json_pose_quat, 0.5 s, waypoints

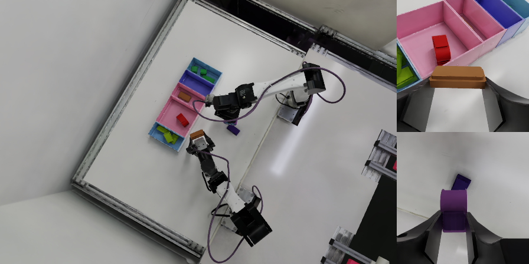R 249 -49 131, 14 28 -95, 20 -95 -25, 31. L 337 98 138, 75 -63 -22, -61 -78 15, 63. Camera 276 203 1336, 6 -10 -99, -88 -48 0
{"right": {"position": [0.249, -0.049, 0.131], "rotation": [0.134, -0.983, -0.090, -0.083], "gripper": 0.031}, "left": {"position": [0.337, 0.098, 0.138], "rotation": [0.256, 0.753, -0.212, 0.568], "gripper": 0.063}}

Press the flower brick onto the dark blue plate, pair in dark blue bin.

{"right": {"position": [0.225, -0.054, 0.124], "rotation": [-0.006, -0.977, 0.074, -0.202], "gripper": 0.020}, "left": {"position": [0.331, 0.094, 0.138], "rotation": [0.263, 0.743, -0.231, 0.570], "gripper": 0.052}}
